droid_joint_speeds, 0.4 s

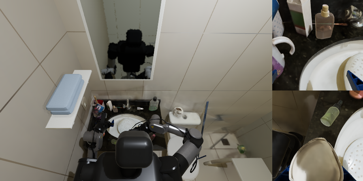R joints -59 -63 55 -122 81 -59 50, 260 -6 102, -16 63 -76, 97 26 0, 44. L joints -6 9 5 -137 -164 -80 -87, 438 215 95, 80 -13 -59, -15 -99 1, 101. Camera -77 -28 1114, 65 -2 -76, -1 -100 1

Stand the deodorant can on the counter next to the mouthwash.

[-0.08, -0.04, -0.07, -0.04, -0.09, -0.06, 0.06, 1.00, 0.00, 0.00, 0.00, 0.00, 0.00, 0.00, 0.00, 0.00]
